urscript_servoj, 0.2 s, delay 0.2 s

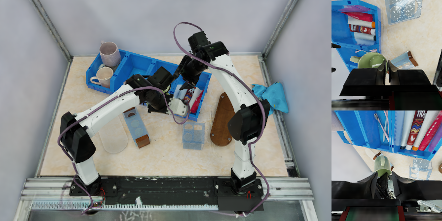R joints 24 114 121 -71 -17 54, 379 -57 236, 25 44 -86, -38 -78 -51, 47. L joints -46 103 98 -63 8 60, 287 14 178, 14 -37 -92, -93 27 -25, 7. Camera -159 -26 964, 49 2 -87, 0 -100 -3
servoj([0.4191, 1.9896, 2.1089, -1.2367, -0.2888, 0.9401]) # right
rq_move(115) # right
servoj([-0.7999, 1.8009, 1.7088, -1.0964, 0.1471, 1.0516]) # left
rq_move(235) # left

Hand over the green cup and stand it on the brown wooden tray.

servoj([0.4234, 2.0009, 2.1244, -1.2490, -0.2998, 0.9515]) # right
rq_move(118) # right
servoj([-0.8179, 1.7809, 1.7199, -1.0604, 0.1920, 1.0581]) # left
rq_move(255) # left
